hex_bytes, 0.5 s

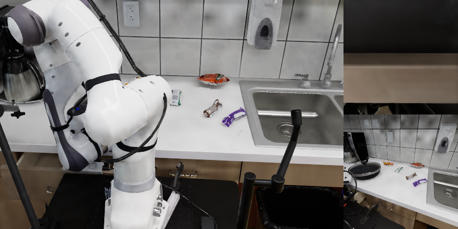R -287 894 992, 2 99 17, -100 1 6, 62. Camera 950, 0 52 85, 100 -1 0

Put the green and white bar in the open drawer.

8008048008008008004B5
